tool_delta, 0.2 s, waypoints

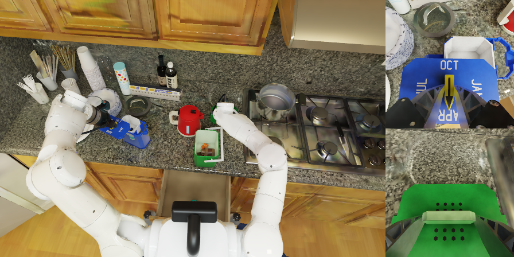R 196 1076 821, 14 78 61, 99 -8 -12, 64. L -369 930 636, 19 91 37, 89 0 -46, 12. Camera 1113, 1 83 55, 100 -1 0

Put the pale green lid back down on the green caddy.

R500500500500499500460 L508507502499500502488
